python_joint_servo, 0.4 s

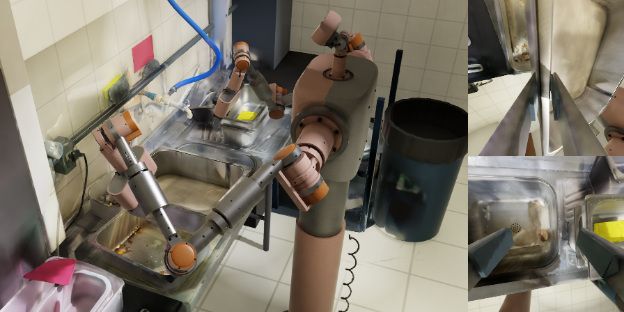R joints 150 -96 -117 -98 6 139 31, 459 -180 194, 36 -15 -92, -8 -99 13, 78. L joints -141 -30 111 -106 -107 117 -41, 375 492 323, -13 -41 -90, -6 -90 42, 13. Camera -251 1455 1240, 31 -77 -56, -93 -37 0
right.servo_j([2.620, -1.678, -2.046, -1.703, 0.112, 2.419, 0.537])
right.gripper.move(0.078)
left.servo_j([-2.464, -0.526, 1.946, -1.842, -1.861, 2.042, -0.708])
left.gripper.move(0.013)

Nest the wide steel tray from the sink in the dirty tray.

left.servo_j([-2.462, -0.610, 1.955, -1.722, -1.737, 2.050, -0.572])
left.gripper.move(0.000)
